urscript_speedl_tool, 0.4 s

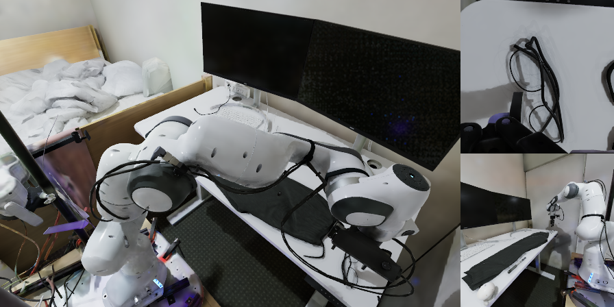R 342 674 311, -1 100 1, -76 -2 65, 82. Camera 773, 0 66 75, 100 0 0

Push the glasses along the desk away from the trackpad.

speedl(in_tool([-0.017, -0.006, 0.020, -0.01, 0.00, -0.09]), a=5)
rq_move(35)
